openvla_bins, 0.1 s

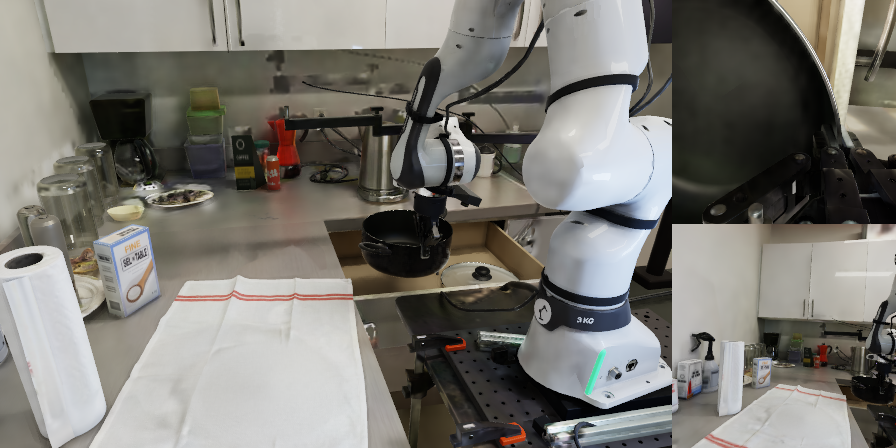R 219 71 1161, -2 89 46, 22 45 -87, 4. Camera 795, 0 -91 -41

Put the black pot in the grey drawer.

127 138 138 128 128 128 0
